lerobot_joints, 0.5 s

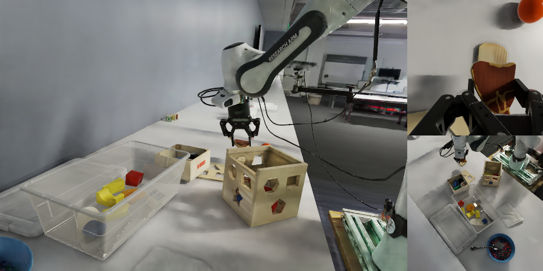R joints -18 5 -9 -129 -21 131 -102, 442 -279 76, -16 -25 -96, -99 0 16, 57. Camera 365 607 357, 23 -93 -29, -96 -26 8
{"j1.pos": -17.7, "j2.pos": 5.0, "j3.pos": -8.6, "j4.pos": -129.2, "j5.pos": -21.2, "j6.pos": 131.4, "j7.pos": -101.9, "grip.pos": 66}

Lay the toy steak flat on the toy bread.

{"j1.pos": -20.2, "j2.pos": 8.1, "j3.pos": -10.1, "j4.pos": -130.7, "j5.pos": -22.5, "j6.pos": 137.2, "j7.pos": -103.5, "grip.pos": 20}
